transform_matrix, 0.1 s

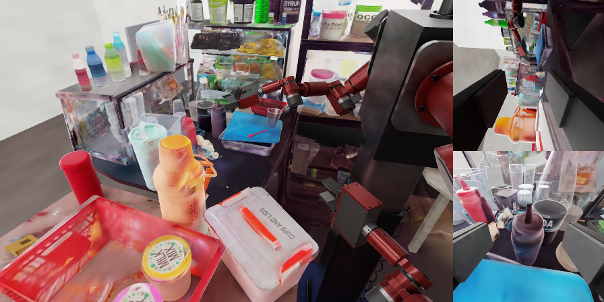R 595 -304 176, 91 13 -40, 14 -99 0, 77. L 182 162 157, 60 -80 1, -3 -4 -100, 43. Camera 307 770 675, 22 -79 -57, -96 -26 -1
right matrix: 0.397 0.139 0.907 0.595 0.060 -0.990 0.126 -0.304 0.916 0.004 -0.402 0.176; gripper: 0.077
left matrix: -0.798 -0.033 0.602 0.182 -0.601 -0.036 -0.799 0.162 0.048 -0.999 0.009 0.157; gripper: 0.043

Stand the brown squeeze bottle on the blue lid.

right matrix: 0.398 0.139 0.907 0.602 0.057 -0.990 0.127 -0.302 0.916 0.002 -0.402 0.172; gripper: 0.078
left matrix: -0.798 -0.032 0.602 0.182 -0.601 -0.034 -0.798 0.162 0.046 -0.999 0.008 0.157; gripper: 0.042
